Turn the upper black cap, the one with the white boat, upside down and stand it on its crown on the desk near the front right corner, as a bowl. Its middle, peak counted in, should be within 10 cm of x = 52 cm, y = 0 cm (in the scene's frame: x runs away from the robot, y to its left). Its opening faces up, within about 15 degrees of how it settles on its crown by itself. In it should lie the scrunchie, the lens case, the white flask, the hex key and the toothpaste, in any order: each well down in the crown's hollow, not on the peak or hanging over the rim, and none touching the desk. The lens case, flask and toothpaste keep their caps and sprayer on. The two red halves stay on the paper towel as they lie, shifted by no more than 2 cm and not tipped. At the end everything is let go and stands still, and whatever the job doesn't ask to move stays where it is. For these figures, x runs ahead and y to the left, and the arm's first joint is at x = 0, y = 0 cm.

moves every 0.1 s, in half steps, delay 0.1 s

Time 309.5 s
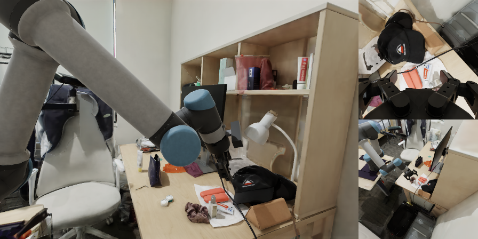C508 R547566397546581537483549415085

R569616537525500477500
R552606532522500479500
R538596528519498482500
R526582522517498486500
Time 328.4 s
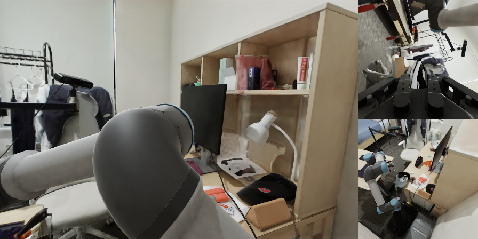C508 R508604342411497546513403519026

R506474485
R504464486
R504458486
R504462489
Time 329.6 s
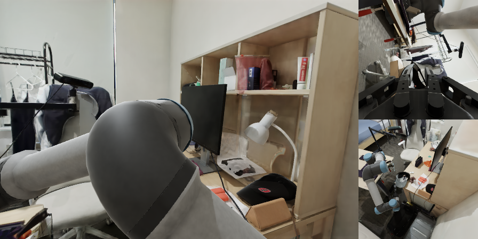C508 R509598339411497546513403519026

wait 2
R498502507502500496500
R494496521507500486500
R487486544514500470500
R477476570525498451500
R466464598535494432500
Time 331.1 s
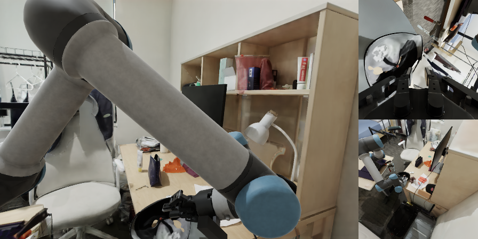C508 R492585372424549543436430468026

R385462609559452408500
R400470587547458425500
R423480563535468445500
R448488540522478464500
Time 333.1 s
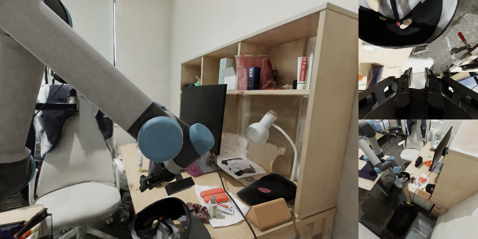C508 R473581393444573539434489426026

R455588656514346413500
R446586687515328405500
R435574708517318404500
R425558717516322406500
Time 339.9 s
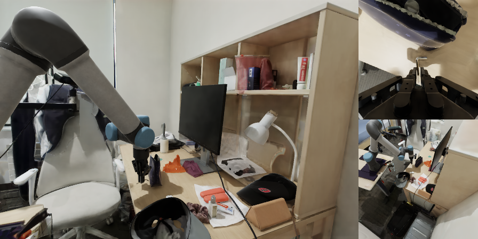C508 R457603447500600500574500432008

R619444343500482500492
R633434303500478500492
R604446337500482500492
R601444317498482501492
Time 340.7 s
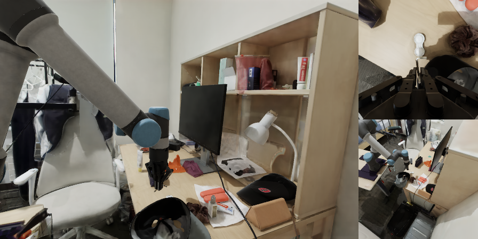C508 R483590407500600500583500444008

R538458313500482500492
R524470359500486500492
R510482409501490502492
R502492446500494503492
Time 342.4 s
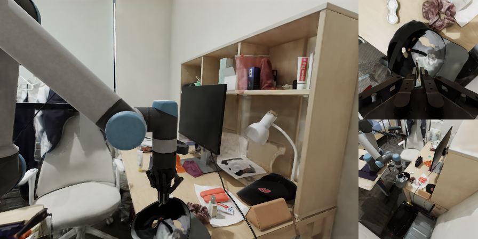C508 R489584379499600500588500452008

R503662503
R498632501
R496588501
R496550501
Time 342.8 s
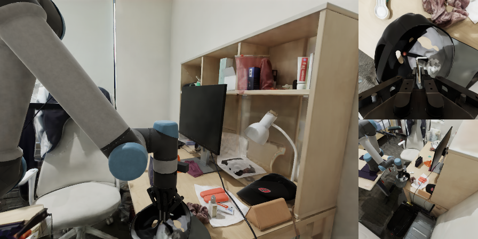C508 R490601379499600500588500452008

R497526503
R498514501
R500508503
R500504503
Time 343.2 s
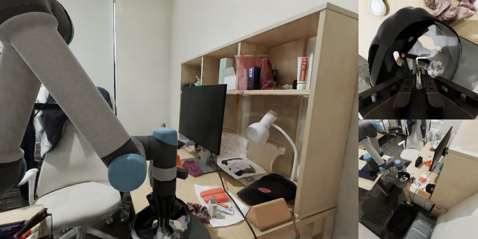C508 R490605379499600500588500452008

hold
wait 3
R502502499
R502508499
R502508499500500500514
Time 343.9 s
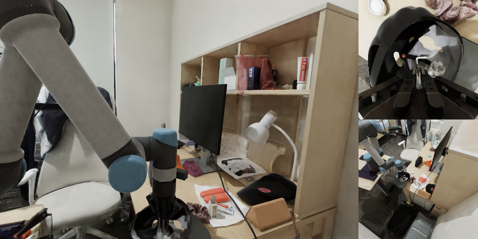C508 R489606380499600500588501452008

R502508499500500500514
R502506499500500500514
R500504500500500500514
R500498500500500500510
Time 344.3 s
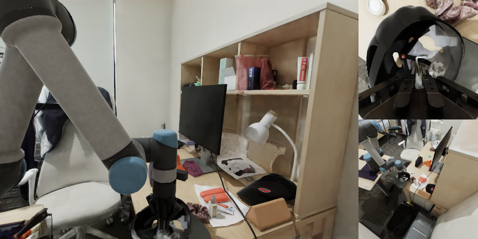C508 R490607380499600500588501452017

R500494500
R500482500
R500470500
R502458499
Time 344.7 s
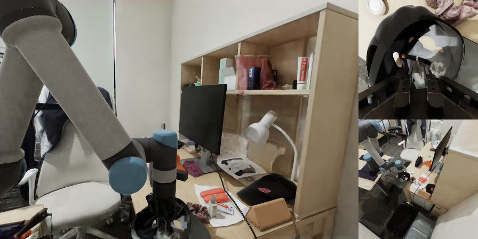C508 R489606380499600500588501452022

R502452499
R502458499
R503456500500500497522
R503454500500500497522
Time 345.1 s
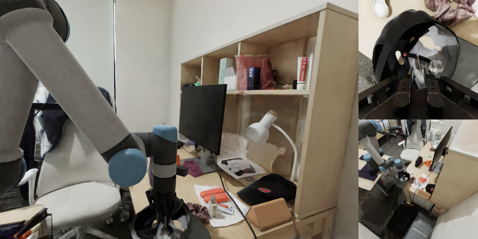C508 R489602380499600500588501452022

R503450500500500497522
R503450500502500499522
R503448500500500500514
R503446500
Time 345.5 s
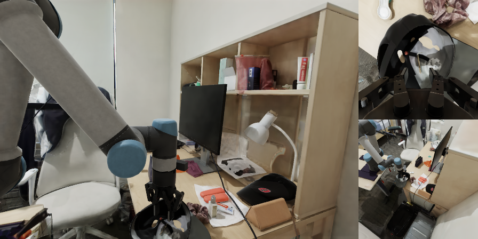C508 R489597380500600500588500452044

R503446500
R502448499
R502458499
R502470499
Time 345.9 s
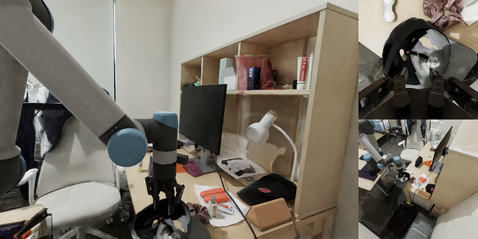C508 R489592380499600500588501452044

R502480499
R503488500
R503490500
R503492500
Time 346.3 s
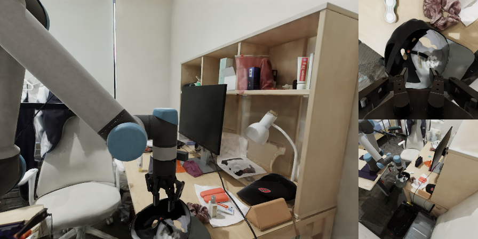C508 R489589380499600500588501452044

R502496499
hold
hold
hold
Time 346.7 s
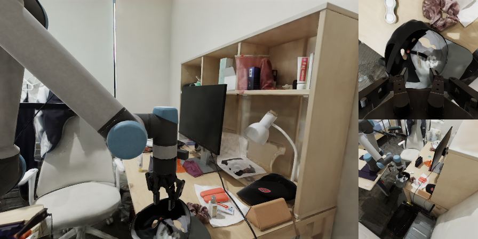C508 R489588380500600500588500452044

hold
R507500543
R511496649
R502496755
R497498736
R481502735
R478504663
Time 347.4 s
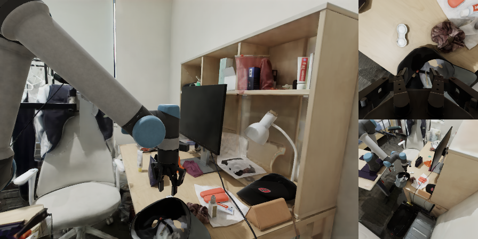C508 R491587401500600500588500452044

R481506606
R487506560
R491506530
R494504515
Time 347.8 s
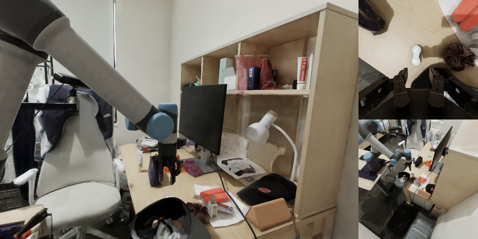C508 R489587417500600500588500452044

R495504507
R497504503
hold
hold
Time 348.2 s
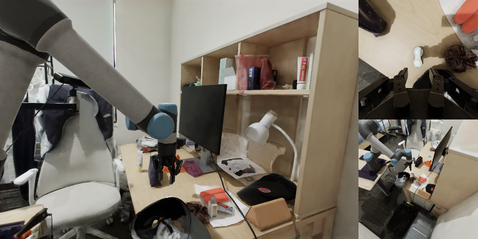C508 R488588418500600500588500452044

hold
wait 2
R505544506500506500500
R510626518500514500500
R509670524500518500500
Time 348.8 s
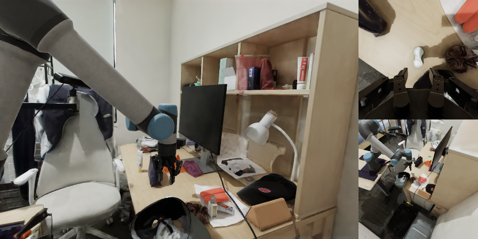C508 R489589418499600500588500452044

R506650521500516500500
R501610514500510500500
R498564507500506500500
R497532503
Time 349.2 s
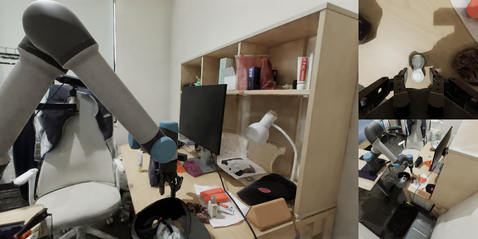C508 R490606421499600500584500446044

R497516500
R497508500
R497504500
hold
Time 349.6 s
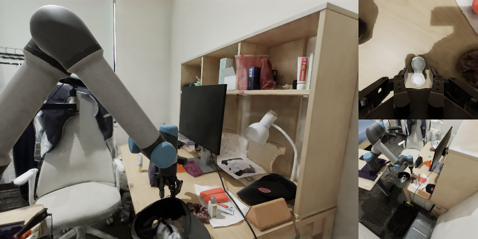C508 R490609421499600500584500446044

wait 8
R501500502
R501504502
R501504502502500499460
R501504502502500499460
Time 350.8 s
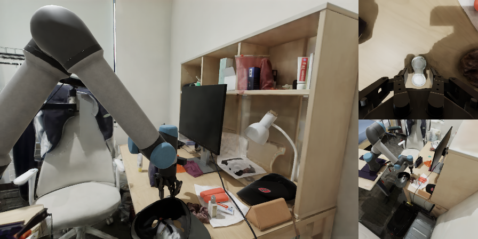C508 R489610421499600500584501446044

R501504502502500499460
R500506500
R500504500500500500465
R499504498500500500473
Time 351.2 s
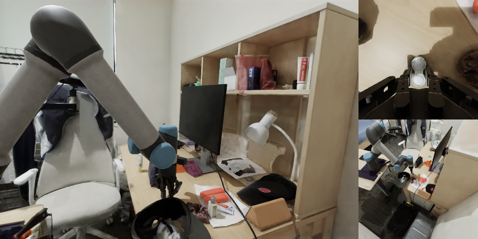C508 R490610421500600500584500446027

R499496498498500501473
R499490498498500501473
R499478498
R499466498
R502454499
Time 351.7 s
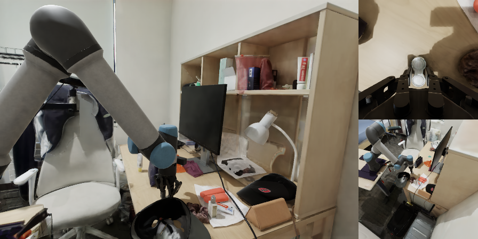C508 R489609421499600500584501446027

R503448500
R504452502
R504450502
R504448502
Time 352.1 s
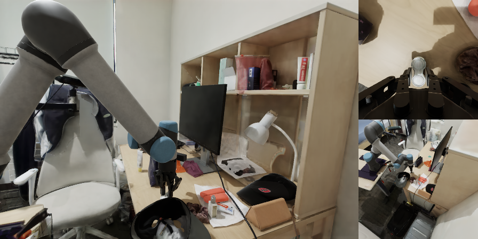C508 R489605421499600500584501446027

R504446502
R504444502
R504450502
R504460502
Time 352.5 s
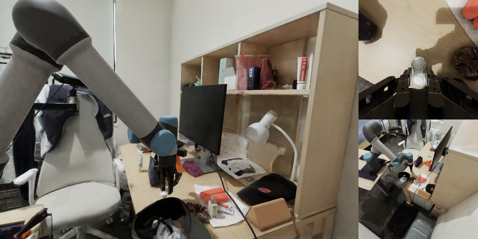C508 R489600421499600500584501446027

R504472502
R504480502
R504486502
R504488502
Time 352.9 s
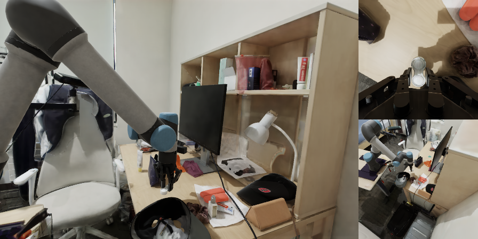C508 R489597421499600500584501446027

R504490502
R504490502
R503492500
R503496500
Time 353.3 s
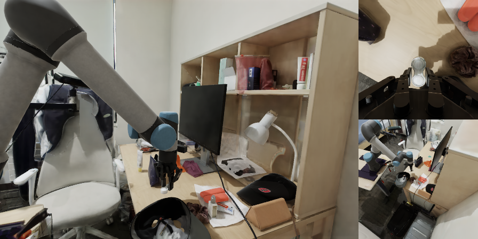C508 R489596421499600500584501446027

hold
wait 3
R508486472500502500490
R529446403500508500490
R544398314500516500490
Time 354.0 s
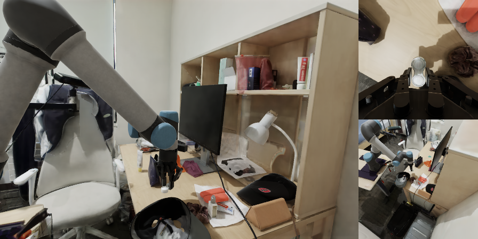C508 R490594420500600500584500445027

R538406326500514500490
R531384273500518500490
R512384260500520500490
R504410306500516500490
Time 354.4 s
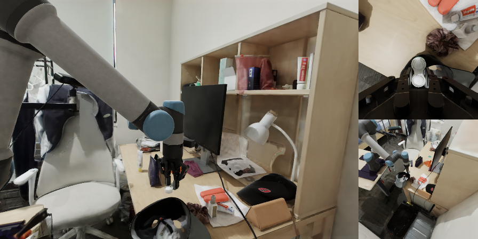C508 R495582399500600500580500440027

R492426336500514500490
R491456394500508500490
R491476435
R492488465
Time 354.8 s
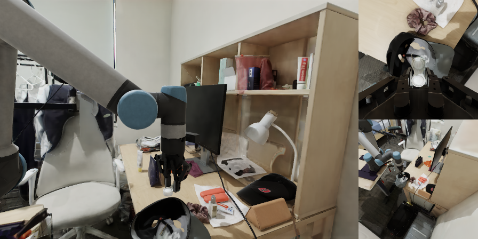C508 R496572379501600500577500436027

R495496481
R495500491
R496502495
R497504500
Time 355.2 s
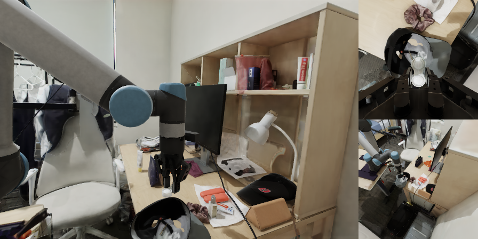C508 R495571375501600500576500435027

hold
hold
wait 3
R505522503
R513572503
